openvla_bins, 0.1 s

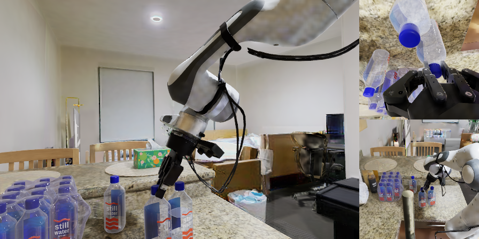R -55 192 533, -42 90 -14, 25 -3 -97, 28. Camera 360, -2 -100 1

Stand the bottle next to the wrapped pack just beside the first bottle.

128 130 128 128 128 128 1
